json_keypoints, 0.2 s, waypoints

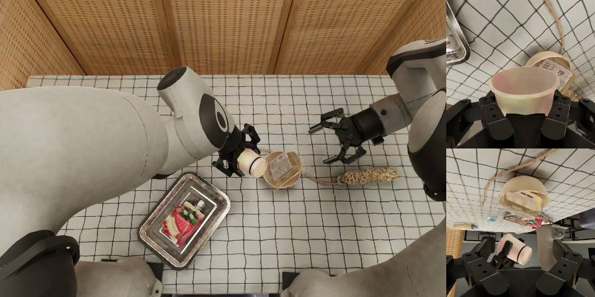R 378 -235 153, -33 83 -45, -92 -38 -2, 84. L 322 -48 143, -18 -52 -84, 79 -59 19, 59. Camera 62 5 866, 38 2 -93, 7 -100 1
{"right": {"points": [417.7, -334.3, 207.0, 425.8, -215.0, 154.3, 329.8, -254.5, 152.3]}, "left": {"points": [344.5, 13.9, 243.1, 353.3, -71.1, 150.1, 291.4, -25.2, 135.4]}}

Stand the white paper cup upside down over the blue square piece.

{"right": {"points": [423.0, -317.9, 211.9, 432.4, -198.0, 163.7, 340.5, -232.0, 160.8]}, "left": {"points": [372.0, 46.5, 243.6, 383.4, -48.8, 161.6, 317.5, -10.0, 144.7]}}
